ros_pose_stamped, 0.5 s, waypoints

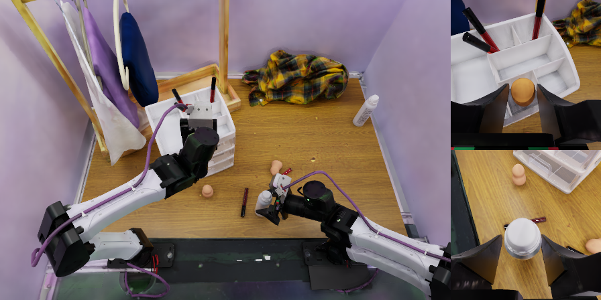R 143 -77 94, 38 86 -36, 92 -40 2, 61. L 310 107 259, 96 -2 -26, -2 -100 -1, 44. Camera -160 45 958, 50 -1 -87, -1 -100 0
right_pose: {position: {x: 0.1435, y: -0.0773, z: 0.0943}, orientation: {x: -0.686, y: -0.456, z: -0.478, w: 0.306}}
right_gripper: {position: 0.0606}
left_pose: {position: {x: 0.3098, y: 0.1074, z: 0.2591}, orientation: {x: 0.794, y: -0.010, z: 0.607, w: 0.003}}
left_gripper: {position: 0.0440}

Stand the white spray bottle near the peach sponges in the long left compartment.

right_pose: {position: {x: 0.1493, y: -0.0733, z: 0.0975}, orientation: {x: -0.690, y: -0.441, z: -0.487, w: 0.305}}
right_gripper: {position: 0.0284}
left_pose: {position: {x: 0.3055, y: 0.1128, z: 0.2748}, orientation: {x: 0.806, y: -0.019, z: 0.591, w: -0.009}}
left_gripper: {position: 0.0460}
